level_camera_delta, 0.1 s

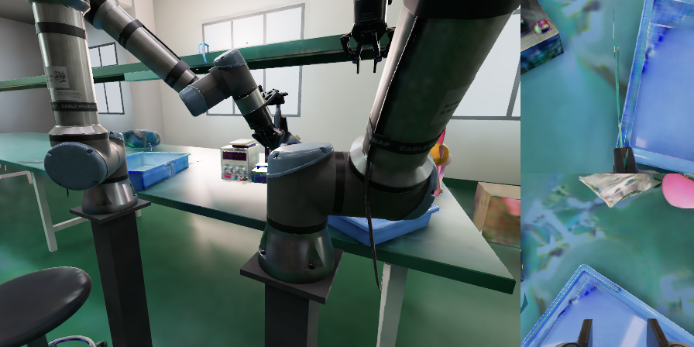R 296 -115 740, 21 88 42, 88 1 -47, 40. L 55 131 788, 45 83 33, 65 -5 -76, 2. Camera 302, 0 25 97, 100 0 0

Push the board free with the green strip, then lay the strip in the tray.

R500500500500500500501 L592462443498544494498
